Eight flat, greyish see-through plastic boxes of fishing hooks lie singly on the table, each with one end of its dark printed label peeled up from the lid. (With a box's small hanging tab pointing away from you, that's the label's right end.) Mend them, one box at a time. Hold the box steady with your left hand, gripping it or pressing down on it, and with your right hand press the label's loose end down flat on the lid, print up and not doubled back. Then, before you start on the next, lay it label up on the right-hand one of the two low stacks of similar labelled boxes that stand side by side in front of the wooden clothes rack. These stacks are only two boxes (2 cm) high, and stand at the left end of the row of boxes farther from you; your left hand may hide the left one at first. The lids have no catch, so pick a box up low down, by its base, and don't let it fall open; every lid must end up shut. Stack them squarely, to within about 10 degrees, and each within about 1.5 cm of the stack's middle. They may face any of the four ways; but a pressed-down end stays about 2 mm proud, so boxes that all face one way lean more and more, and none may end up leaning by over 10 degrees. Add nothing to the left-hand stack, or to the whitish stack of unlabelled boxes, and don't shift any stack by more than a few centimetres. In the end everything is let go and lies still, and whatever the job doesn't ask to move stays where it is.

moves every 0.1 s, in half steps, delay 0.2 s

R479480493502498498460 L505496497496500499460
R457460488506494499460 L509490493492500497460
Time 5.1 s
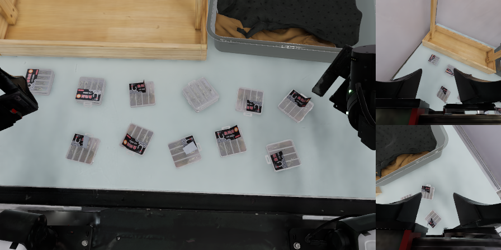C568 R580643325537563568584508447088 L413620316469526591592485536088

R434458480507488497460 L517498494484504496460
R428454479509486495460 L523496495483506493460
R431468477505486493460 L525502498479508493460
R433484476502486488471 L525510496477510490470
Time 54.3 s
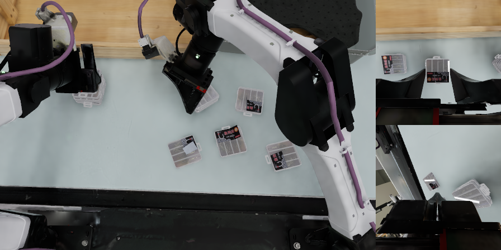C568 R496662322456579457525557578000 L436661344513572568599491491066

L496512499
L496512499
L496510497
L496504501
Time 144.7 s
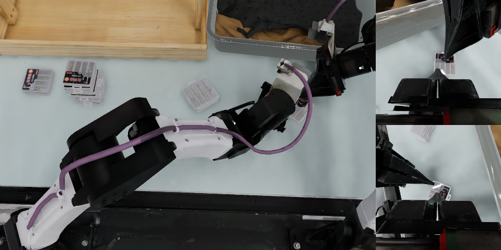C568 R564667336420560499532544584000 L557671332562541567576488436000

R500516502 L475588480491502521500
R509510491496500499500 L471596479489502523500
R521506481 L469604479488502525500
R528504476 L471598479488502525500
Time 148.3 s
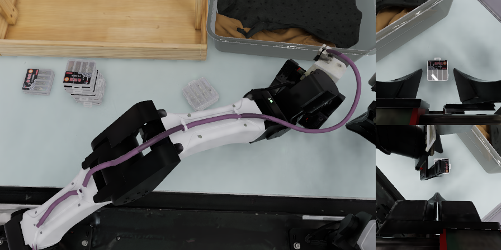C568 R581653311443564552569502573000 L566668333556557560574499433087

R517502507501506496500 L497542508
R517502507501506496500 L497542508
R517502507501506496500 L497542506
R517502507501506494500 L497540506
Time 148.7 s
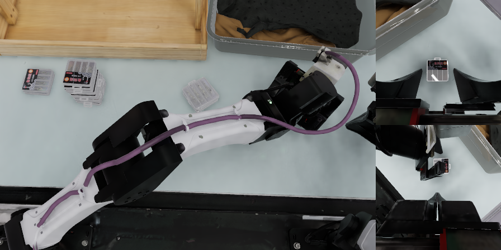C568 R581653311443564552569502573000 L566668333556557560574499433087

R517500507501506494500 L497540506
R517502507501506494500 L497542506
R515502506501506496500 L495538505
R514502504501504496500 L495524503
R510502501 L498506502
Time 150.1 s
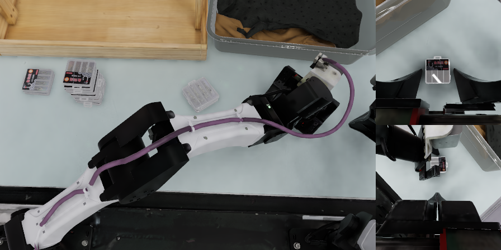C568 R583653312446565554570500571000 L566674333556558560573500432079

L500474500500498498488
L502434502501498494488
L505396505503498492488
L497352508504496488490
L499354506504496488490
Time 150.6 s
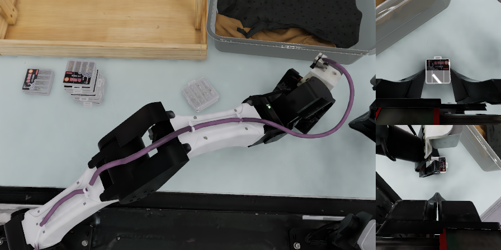C568 R583653312446565554570500571000 L566674333555558560573501432066

L505358509506496485490
L506326513510494477490
L506350513509494479490
L474362514506488485490
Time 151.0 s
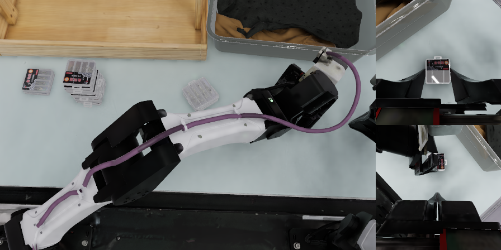C568 R583653312446565554570500571000 L564667332554560559573501432066

L449370517506482489490
L447386516503482490490
L432392520505478493490
L428398522505478491490
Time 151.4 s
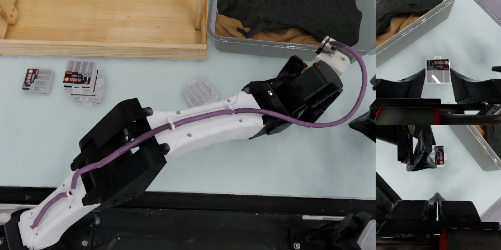C568 R583653312446565554570500571000 L560657332553560560575501433066

L414408519505478493490
L412404519505478491490
L413396525508476485490
L415396526509476483490
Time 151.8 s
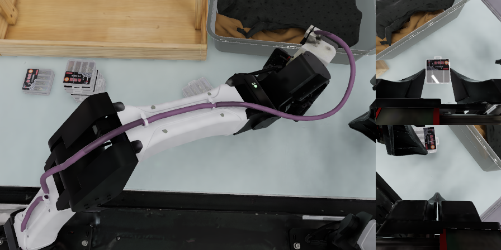C568 R583653312446565554570500571000 L549652332548561563578503438066

L415404526511476483490
L417408526511478481490
L418414524511478483490
L416418524511478483490
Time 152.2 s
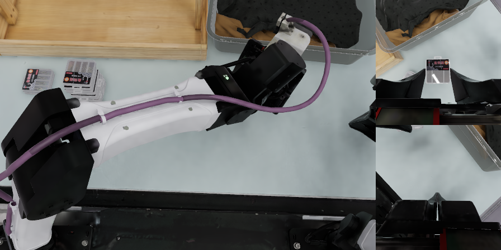C568 R583653312446565554570500571000 L538647334544561566582503443066

L415420526513478484490
L412426523512478486490
L412430523512478486490
L412432523512478488490
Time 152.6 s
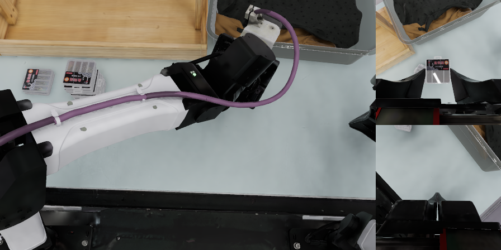C568 R583653312446565554570499571000 L524643335539560569586503449066

L412436523512478488490
L412438523512480488490
L410442521512482490490
L410446519511482492490
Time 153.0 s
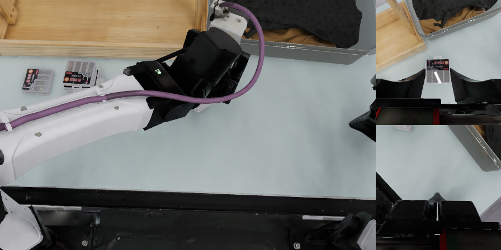C568 R583653312446565554570499571000 L508641336533560573590503456066

L414448517511484492490
L415452515511488494490
L415458515509488493490
L417460514509490493490
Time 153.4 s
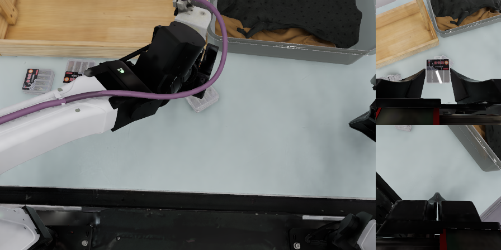C568 R583653312446565554570499571000 L494639338527559576593504464066

L419462512509490493490
L419464512509490493490
L419464512509490493490
L419466514509490493490
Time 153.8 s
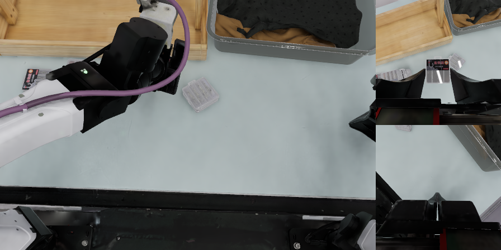C568 R583653312446565554570499571000 L480638339522560577595504470066

L417468514509490493490
L417470514509490495490
L419472514511490496490
L419472514511490496490
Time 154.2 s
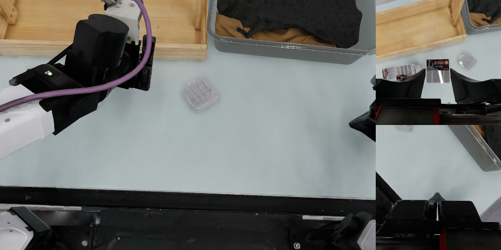C568 R583653312446565554570499571000 L467638340517559579597504476066

L421476512511492496490
L421476514511492496490
L421478516512492498490
L423480517512492498490
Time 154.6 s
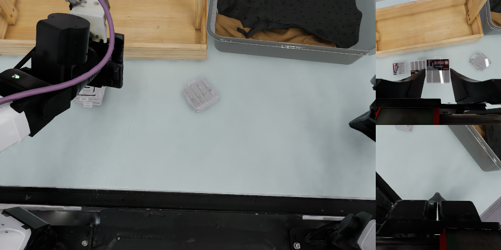C568 R583653312446565554570499571000 L453639341510560579599505484066

L451476515512496498490
L461482514513498496490
L469486516513502496490
L471490516513502496490
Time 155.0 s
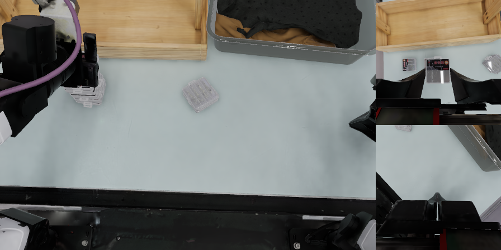C568 R583653312446565554570499571000 L439641342504560580599506490066

L479494517512500498490
L497492518512502498490
L506494517511504496490
L506496517511502496490
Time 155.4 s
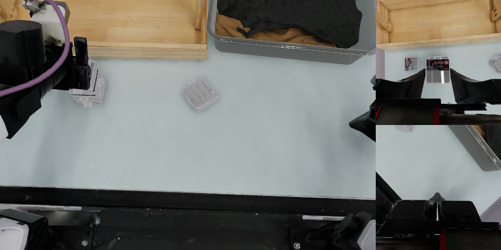C568 R583653312446565554570499571000 L435645342504560580599506491066

L506500517509502497490
L504502517507500497490
L504502517507500497490
L504496515507500497490
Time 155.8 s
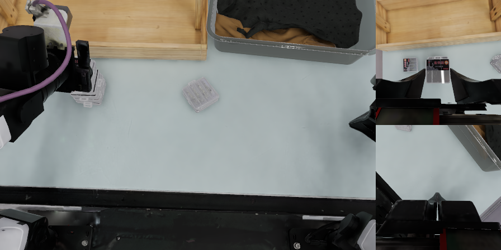C568 R583653312446565554570499571000 L436647342505560580599506490066

L502494514509498497490
L502492514509496497490
L502490514509496497490
L502486514507496497490
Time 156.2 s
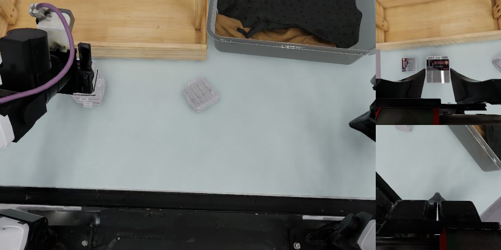C568 R583653312446565554570499571000 L436649342505560580599506490066

L500484514507496497490
L500484514507496497490
L500484514507498497490
L500484512507498497490
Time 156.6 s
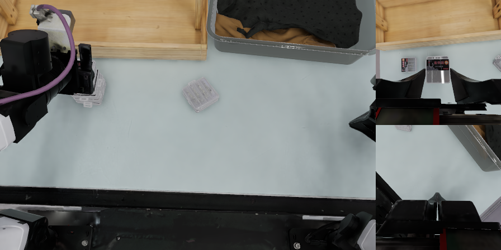C568 R583653312446565554570499571000 L436650342505560580599505490066

L499486510506498499490
L501488508
L501490506
L499492504
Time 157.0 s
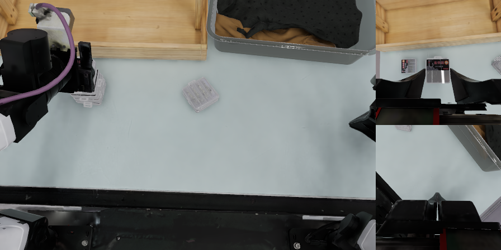C568 R583653312446565554570499571000 L436649344505558581599505490066

L499494504
L497494504
L500494502
L500494502
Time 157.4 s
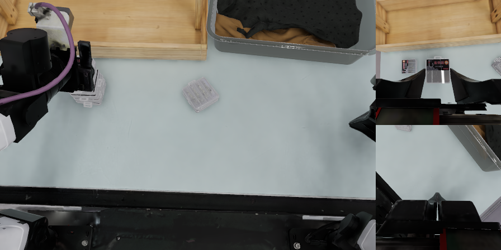C568 R583653312446565554570499571000 L436648344505558582599505491066

L502496502
hold
hold
hold
hold
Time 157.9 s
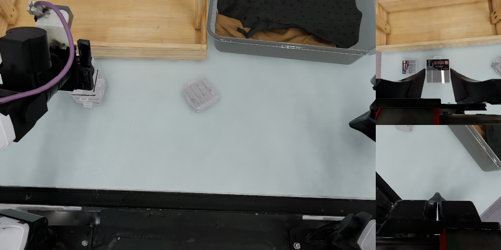C568 R583653312446565554570499571000 L436648344505557582599505491066

L500508500498500500504
L500516500
L500516500
L500514498500500500490
L501512496500500500514
L499514494498500500505
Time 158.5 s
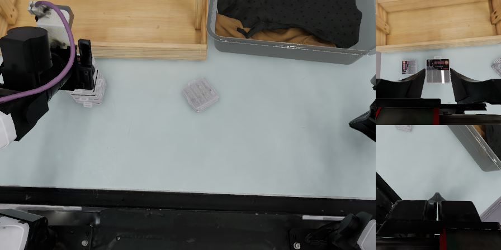C568 R583653312446565554570499571000 L436648345505557582599505491066

L499516492
L498520490
R500500500500500500540 L500518488494500501511
R500500500500500500540 L498514490494500499511
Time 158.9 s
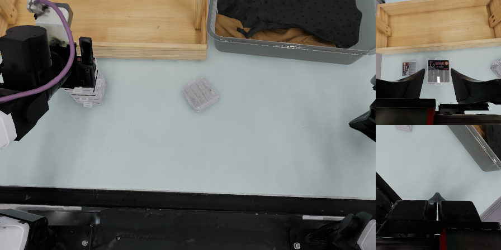C568 R583653312446565554570499571000 L436647346505555583600505491071

R500500500500500500540 L500484490496500499511
R500500500500500500540 L498454490498500500500
R500500500500500500540 L501430490500502500500
R500500500500500500531 L501414478
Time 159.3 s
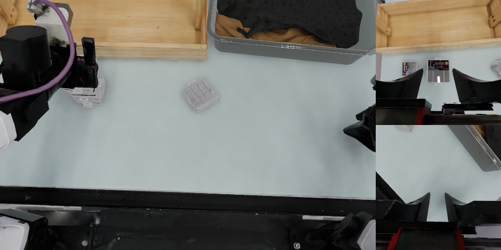C568 R583653312446565554570499571048 L436647345505556583600505491083

R500500500500500500510 L500420460
R500500498500500500505 L494462434492500501500
L493494424486498502500
L497514427484498502500
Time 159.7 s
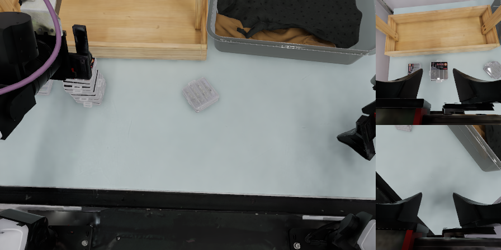C568 R583653312446565554570499571086 L435635344505552585600504492084

L499524439483500504500
L498528443483500504500
L498528447483500504500
L497524451486500502500
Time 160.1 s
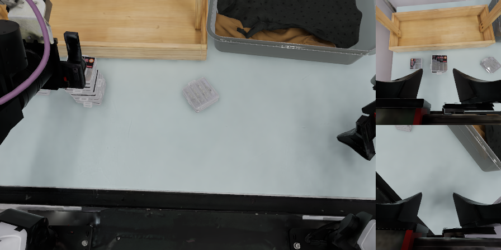C568 R583653312446565554570499571086 L435632337504553585600504493084

L499520453490500502500
L498520457490502502500
L500522462490502502500
L502522476490502502500
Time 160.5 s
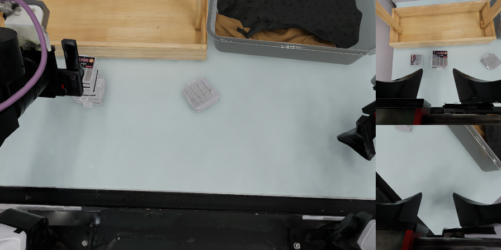C568 R583653312446565554570499571086 L434632332503554584600504493084

L504522488492504501500
L505524493492504501500
L505524493492504501500
L505524491492504501500
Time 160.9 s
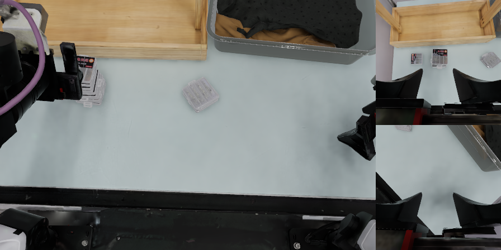C568 R583653312446565554570499571086 L434631331503554584600504493084

L505522491494504501500
L505520491494504501500
L503518492494504501500
L505510495
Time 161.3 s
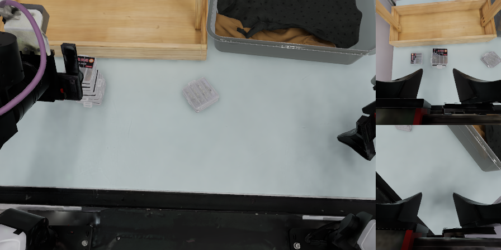C568 R583653312446565554570499571086 L434633331503555583600504493084

L505506497
L505506497
L503506496
L503504496
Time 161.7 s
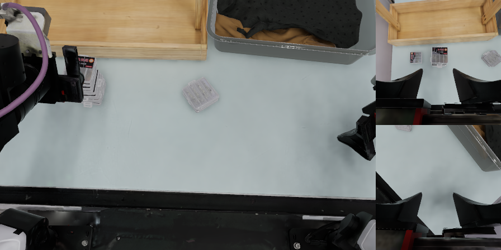C568 R583653312446565554570499571086 L434634331503556583600504493084

L501504496
L501502496
hold
hold
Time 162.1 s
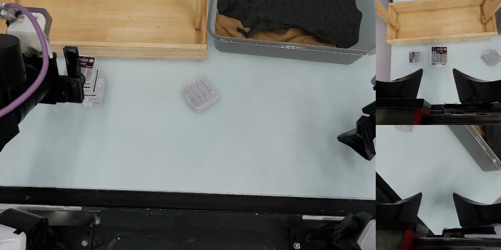C568 R583653312446565554570499571086 L435634331504557582600504492084

hold
hold
hold
hold
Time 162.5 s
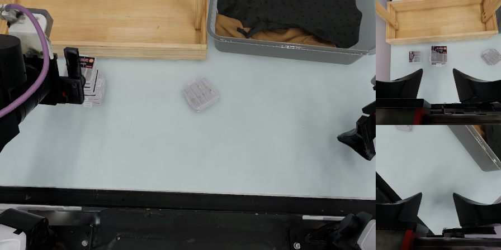C568 R583653312446565554570499571086 L435634330504558582600504492084

hold
hold
hold
hold
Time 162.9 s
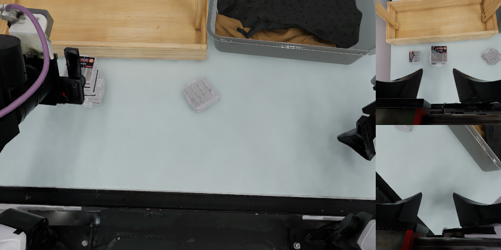C568 R583653312446565554570499571086 L435634330504558582600504492084

hold
hold
hold
hold
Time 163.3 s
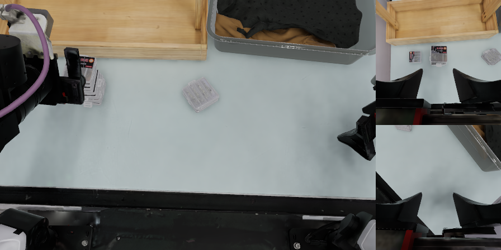C568 R583653312446565554570499571086 L435634330504558582600504492084

hold
hold
hold
hold
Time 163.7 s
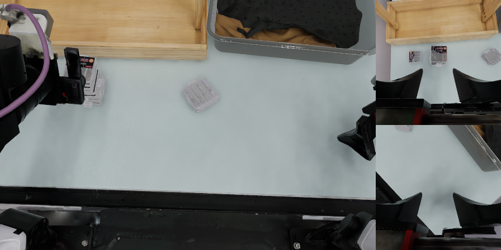C568 R583653312446565554570499571086 L435634330504558582600504492084

done
